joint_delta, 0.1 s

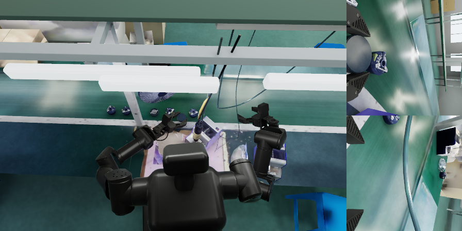R joints 2 -23 -35 -120 10 56 67, 488 -451 156, 77 29 -57, 37 -93 2, 108. L joints -41 34 -69 -89 45 8 2, 541 -67 57, 61 -71 -35, -76 -64 -4, 65. Camera -128 41 1204, 51 -3 -86, -8 -100 -1

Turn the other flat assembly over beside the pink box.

L475563479445452509466485
